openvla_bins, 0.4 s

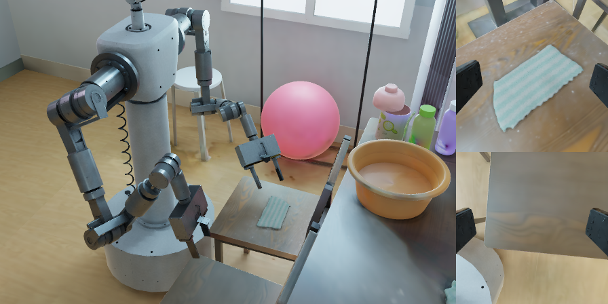R -87 294 1606, 25 84 48, -31 54 -78, 94. L 165 116 1958, 35 93 -10, -87 28 -41, 94. Camera 1335, 0 -83 -56

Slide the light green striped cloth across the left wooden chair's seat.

128 128 128 128 128 128 254 128 118 125 128 128 128 253
